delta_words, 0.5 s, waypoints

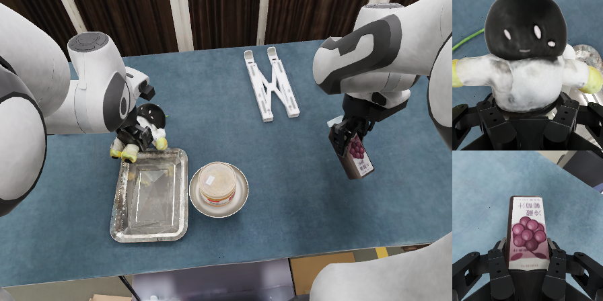R 300 709 408, 5 93 -37, -83 -17 -54, 47. L -248 739 446, -1 100 -2, 87 0 -50, 69. Camera 824, -1 87 49, 100 1 0

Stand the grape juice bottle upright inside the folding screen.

R left 53 up 3 away 1 tipaway 16 ccw 7 tipleft 12 close 40 L right 33 up 5 near 119 tipaway 1 ccw 11 tipright 1 close 40
